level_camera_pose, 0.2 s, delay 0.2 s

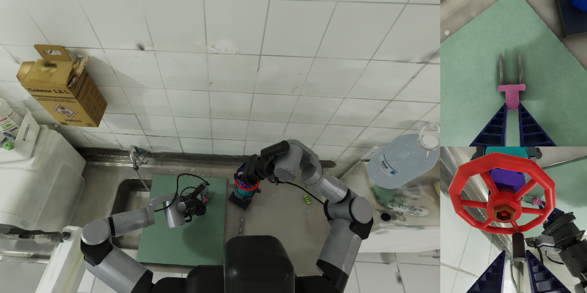R 58 906 368, -46 87 15, -30 1 -95, 28. L -105 1133 318, 32 87 37, 75 0 -66, 16. Camera 1170, -1 88 48, 100 1 0
R515727342454587515470501405028 L474783329532587537575500434016

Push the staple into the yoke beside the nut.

R518722341454587515470500405028 L475778330533587538575500434000
